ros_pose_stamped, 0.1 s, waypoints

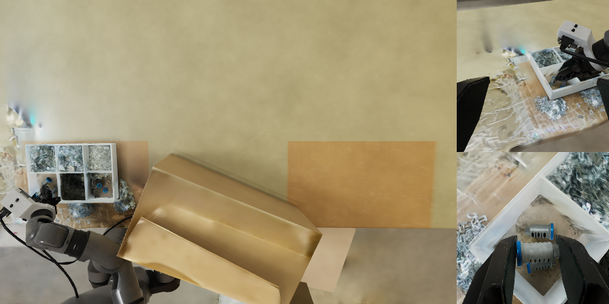R 316 153 56, 44 46 -78, 69 -72 -4, 29. L 164 278 227, 89 -36 -28, -36 -93 2, 82. Camera 523 -384 950, -11 4 -99, 0 -100 -4
right_pose: {position: {x: 0.3161, y: 0.1534, z: 0.0558}, orientation: {x: -0.877, y: -0.346, z: -0.303, w: 0.140}}
right_gripper: {position: 0.0286}
left_pose: {position: {x: 0.1640, y: 0.2780, z: 0.2270}, orientation: {x: 0.786, y: -0.143, z: 0.590, w: 0.118}}
left_gripper: {position: 0.0817}

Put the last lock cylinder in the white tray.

right_pose: {position: {x: 0.3244, y: 0.1532, z: 0.0329}, orientation: {x: -0.880, y: -0.349, z: -0.300, w: 0.118}}
right_gripper: {position: 0.0000}
left_pose: {position: {x: 0.1640, y: 0.2778, z: 0.2271}, orientation: {x: 0.785, y: -0.144, z: 0.590, w: 0.118}}
left_gripper: {position: 0.0818}
